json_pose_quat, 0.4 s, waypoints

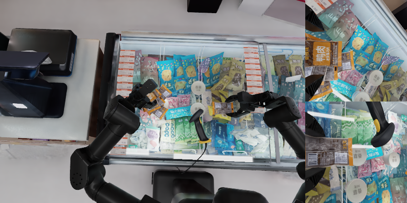R 484 -148 19, -5 52 -85, 100 1 -6, 65. L 522 280 103, 44 -33 -83, -73 -68 -12, 86. Camera 237 247 1078, 24 1 -97, 4 -100 0
{"right": {"position": [0.484, -0.148, 0.019], "rotation": [0.212, -0.684, -0.677, -0.173], "gripper": 0.065}, "left": {"position": [0.522, 0.280, 0.103], "rotation": [0.062, 0.871, -0.398, 0.281], "gripper": 0.086}}

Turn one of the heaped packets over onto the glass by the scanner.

{"right": {"position": [0.485, -0.148, 0.018], "gripper": 0.055}, "left": {"position": [0.522, 0.281, 0.104], "rotation": [0.062, 0.871, -0.398, 0.282]}}
